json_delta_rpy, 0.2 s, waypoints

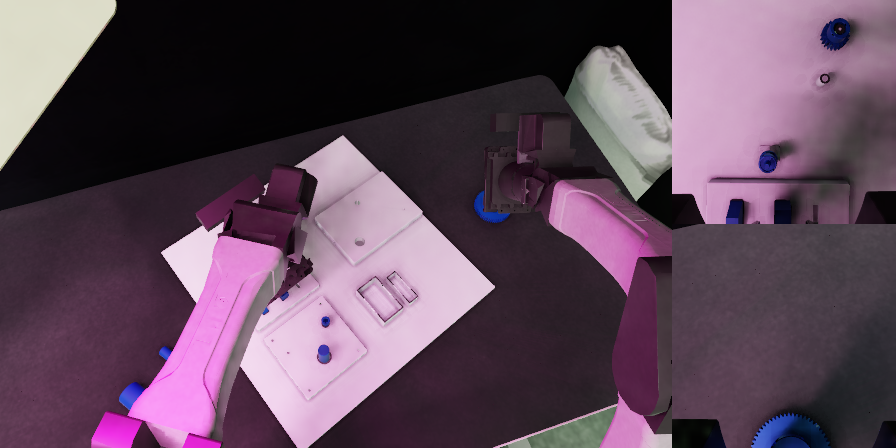R 469 -383 24, 59 -16 -79, -28 -96 -1, 30. L 426 0 45, 33 12 -93, 37 -93 1, 32. Camera 144 8 757, 45 -15 -88, -31 -95 0

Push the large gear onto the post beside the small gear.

{"right": {"position": {"x": 0.1, "y": 4.3, "z": 22.9}, "rotation": {"roll": -0.5, "pitch": 0.0, "yaw": 0.1}, "grip": 0.00}, "left": {"position": {"x": -6.7, "y": 18.5, "z": 46.6}, "rotation": {"roll": 0.1, "pitch": 0.3, "yaw": -0.1}}}
